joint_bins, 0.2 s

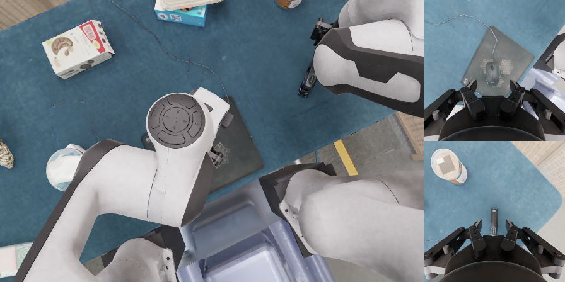R joints -11 -19 -17 -167 -17 154 -11, 326 -403 129, 7 -8 -99, -72 -70 1, 59. L joints -20 -21 -33 -164 -20 144 -24, 229 -10 132, 0 0 -100, -82 -57 0, 80. Camera 156 -29 799, 10 -3 -99, -37 -93 -1

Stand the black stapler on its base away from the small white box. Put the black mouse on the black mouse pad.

128 128 128 128 128 128 128 179 128 128 128 128 128 128 128 241
